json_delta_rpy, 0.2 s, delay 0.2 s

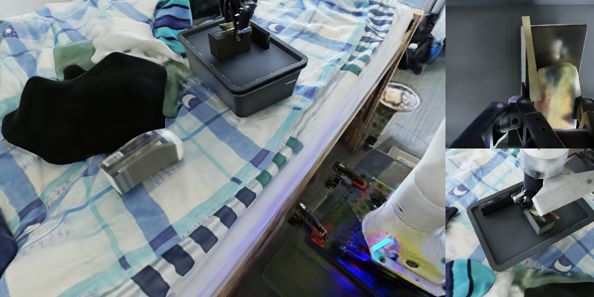R 609 -54 159, -1 0 -100, 96 -27 -1, 42. Camera 76 495 563, 48 -43 -76, -70 -71 -3

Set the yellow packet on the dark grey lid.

{"arm": {"grip": 0.86}}
